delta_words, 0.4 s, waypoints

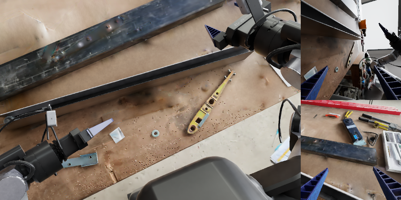R 195 663 360, -50 55 67, 79 -4 62, 103. L -128 762 75, 76 29 59, 34 -94 4, 103. Camera 891, 0 98 18, 100 0 0

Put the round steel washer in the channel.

L right 134 up 2 away 3 tipnear 15 cw 19
